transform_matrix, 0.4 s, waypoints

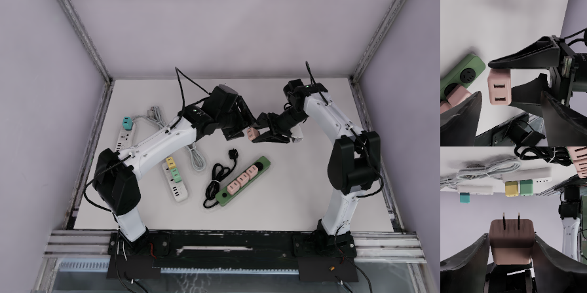R 328 -87 177, -12 63 -77, -98 -18 1, 41. L 331 -57 220, 50 -55 -67, 12 -72 68, 59. Camera -152 10 945, 49 3 -87, 1 -100 -3
right matrix: 0.133 -0.984 -0.120 0.328 -0.760 -0.179 0.625 -0.087 -0.637 0.008 -0.771 0.177; gripper: 0.041
left matrix: 0.861 0.117 0.496 0.331 0.416 -0.724 -0.550 -0.057 0.295 0.680 -0.672 0.220; gripper: 0.059

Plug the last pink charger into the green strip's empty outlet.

right matrix: 0.127 -0.985 -0.114 0.329 -0.760 -0.171 0.627 -0.087 -0.638 0.007 -0.770 0.176; gripper: 0.000
left matrix: 0.867 0.126 0.482 0.331 0.405 -0.742 -0.534 -0.071 0.290 0.658 -0.695 0.187; gripper: 0.048
